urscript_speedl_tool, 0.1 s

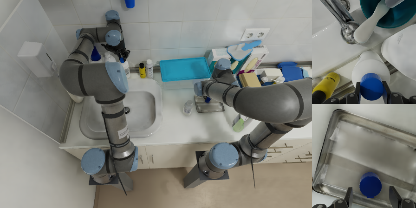R 353 966 645, 0 100 0, -92 0 -38, 57. L -240 832 873, 0 100 0, -89 0 45, 35. Camera 1015, -1 85 52, 100 1 0

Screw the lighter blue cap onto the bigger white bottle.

speedl(in_tool([0.001, 0.001, 0.018, 0.00, 0.00, 0.00]), a=5) # right
rq_move(89) # right
speedl(in_tool([0.002, -0.001, 0.007, 0.00, 0.00, 0.00]), a=5) # left
rq_move(255) # left
